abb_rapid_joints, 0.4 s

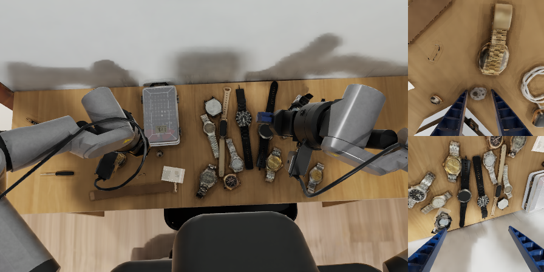R joints -56 -82 45 -128 101 -71 -20, 370 -181 176, 28 22 -93, 8 96 26, 100. L joints -81 59 -94 -100 -97 -59 58, 367 189 12, 0 0 -100, 50 86 0, 36. Camera 132 8 1050, 23 -1 -97, -5 -100 0
T_ROB_R: MoveAbsJ [-56.4,-81.5,44.9,-128.3,100.7,-70.9,-19.9], vmax, fine, tool0;
T_ROB_R: g_MoveTo 99.7;
T_ROB_L: MoveAbsJ [-80.8,59.2,-93.8,-100.2,-96.9,-59.0,58.4], vmax, fine, tool0;
T_ROB_L: g_MoveTo 36.3;

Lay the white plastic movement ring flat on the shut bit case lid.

T_ROB_R: g_MoveTo 101.0;
T_ROB_L: MoveAbsJ [-80.6,58.9,-93.7,-100.2,-97.5,-59.1,57.8], vmax, fine, tool0;
T_ROB_L: g_MoveTo 29.7;
